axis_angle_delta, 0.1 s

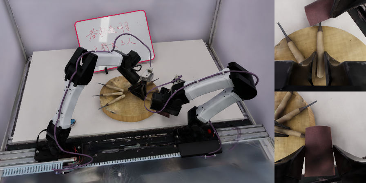R 152 -189 75, 83 -10 -55, -32 -89 -32, 66. L 234 -104 64, -45 -64 -63, -82 57 1, 15. Camera -739 62 1041, 72 -10 -69, -13 -99 0

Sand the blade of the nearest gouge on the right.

right position: 4.4 -0.7 0.4; rotation: -0.24 -0.97 0.06 12.3; gripper: 4.6
left position: -0.6 1.2 -2.7; rotation: 0.99 0.16 0.00 5.3; gripper: 0.0
